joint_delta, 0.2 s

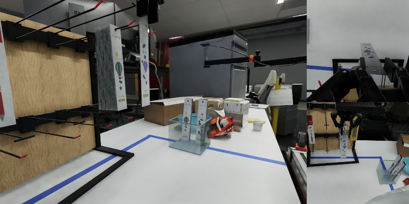R joints 16 -31 4 -136 1 106 14, 367 138 395, 0 0 -100, -9 100 0, 33. Camera 191 398 267, 54 -83 -13, -84 -54 -2

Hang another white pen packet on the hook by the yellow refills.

R498519498515497506497467
